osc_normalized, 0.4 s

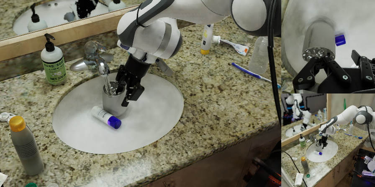R 653 -15 -41, 14 47 -87, -92 39 7, 58. Camera 82 532 771, 47 -53 -71, -75 -66 0

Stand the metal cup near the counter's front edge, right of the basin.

[0.002, 0.003, -0.015, -0.008, 0.005, -0.004, 0.69]
